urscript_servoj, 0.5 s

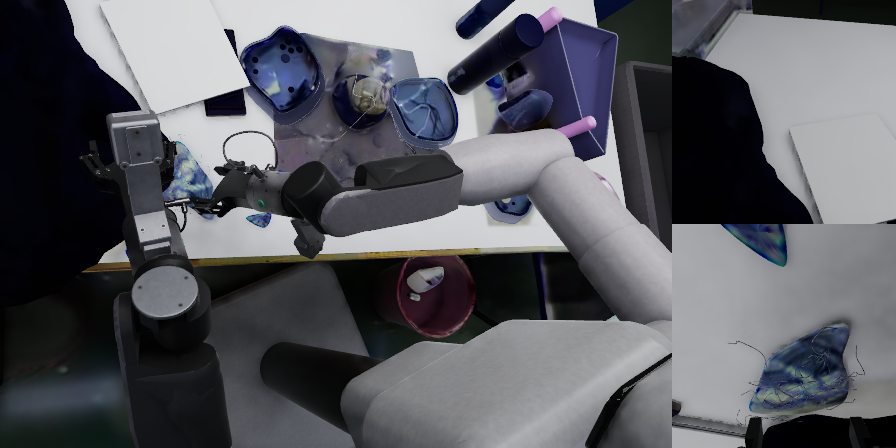R joints 56 13 -87 -91 -71 -35 61, 406 112 69, 40 28 -87, -53 85 3, 55. L joints 8 17 2 -126 -24 59 8, 467 215 185, 82 -12 -56, -14 -99 0, 70. Camera 261 277 849, 2 -40 -92, -38 -85 36
servoj([0.9853, 0.2262, -1.5158, -1.5801, -1.2326, -0.6149, 1.0576]) # right
rq_move(57) # right
servoj([0.1475, 0.2979, 0.0415, -2.2019, -0.4127, 1.0282, 0.1353]) # left
rq_move(0) # left

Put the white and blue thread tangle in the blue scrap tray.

servoj([1.0241, 0.1956, -1.5447, -1.5428, -1.2086, -0.6061, 1.0589]) # right
rq_move(58) # right
